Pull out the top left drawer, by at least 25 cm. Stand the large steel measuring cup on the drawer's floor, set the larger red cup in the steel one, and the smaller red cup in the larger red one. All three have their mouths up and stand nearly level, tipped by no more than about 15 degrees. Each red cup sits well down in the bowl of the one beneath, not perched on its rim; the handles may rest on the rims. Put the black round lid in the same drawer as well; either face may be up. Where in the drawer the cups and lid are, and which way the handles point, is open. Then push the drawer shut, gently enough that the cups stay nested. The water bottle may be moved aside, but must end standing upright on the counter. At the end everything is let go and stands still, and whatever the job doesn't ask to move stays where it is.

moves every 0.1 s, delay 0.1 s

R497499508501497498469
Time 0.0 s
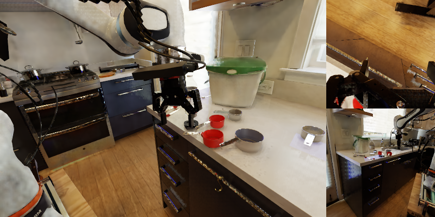C525 R502565351503597475416516552088e400462315

R494499517502494496469
R489504529503489493460
R484510537504485491460
R481514536504485490470
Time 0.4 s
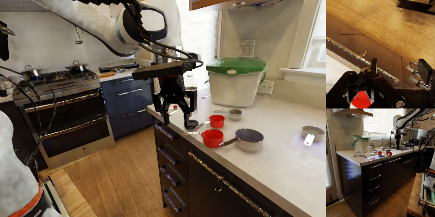C525 R502566357507597477414517548059e399462315

R479517535504484489480
R479518534504484489490
R480518532504486489500
R480518533503486488500
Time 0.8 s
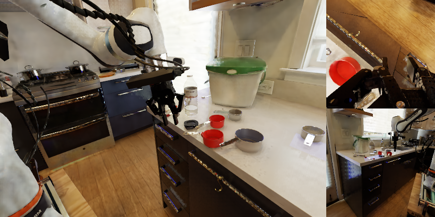C525 R498571369519597482409524534034e397462315

R480519534503485488500
R480518533503486488500
R480520534502486488500
R480521535502486488500
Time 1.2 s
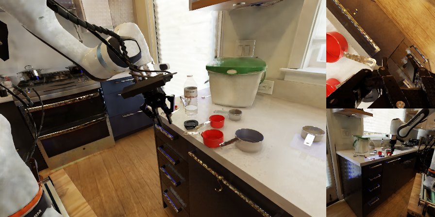C525 R493577380532594487408534520034e396462316

R482521534501486489500
R483523535501486489500
R484525536500486489500
R486524534500487489500
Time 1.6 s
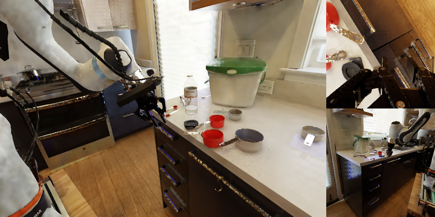C525 R488582391544589493411545506034e397462319

R486525535500488489500
R486526536500488489500
R488524536500488489500
R490523539499488489500
